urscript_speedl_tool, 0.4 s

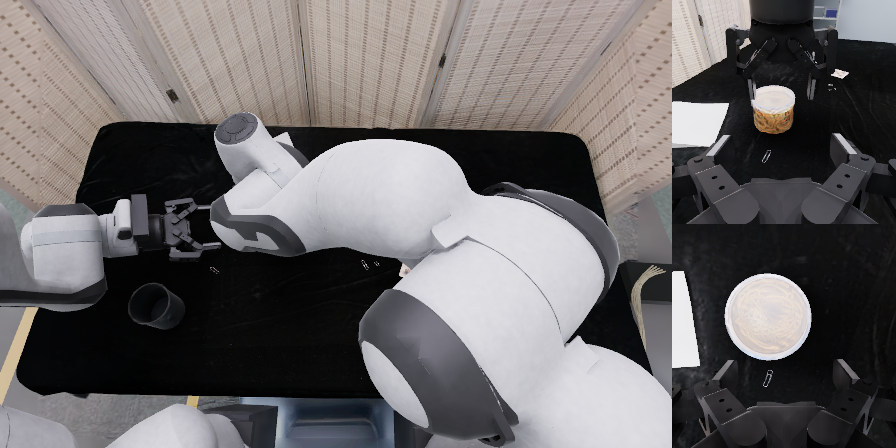R -148 769 364, 3 100 1, 28 0 -96, 85. L -280 741 326, 90 37 25, 27 -2 -96, 85. Camera 861, -1 91 41, 100 1 0

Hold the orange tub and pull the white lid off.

speedl(in_tool([0.007, -0.005, 0.005, 0.01, -0.01, 0.00]), a=5) # right
rq_move(0) # right
speedl(in_tool([-0.039, -0.004, 0.092, -0.01, 0.00, 0.00]), a=5) # left
rq_move(0) # left
